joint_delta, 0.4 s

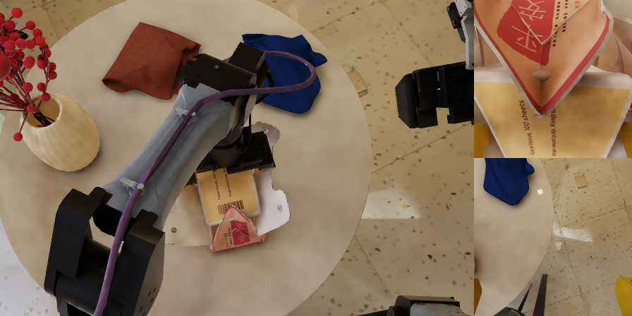R joints -13 77 98 -84 -5 -12, 273 -277 312, 47 -1 -88, 0 -100 1, 93. L joints -36 119 99 -76 4 -38, 295 0 91, -12 0 -99, 3 -100 0, 92. Camera 50 28 818, 34 -7 -94, -19 -98 0

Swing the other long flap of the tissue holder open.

R530479465528514530492 L501503501499501501501
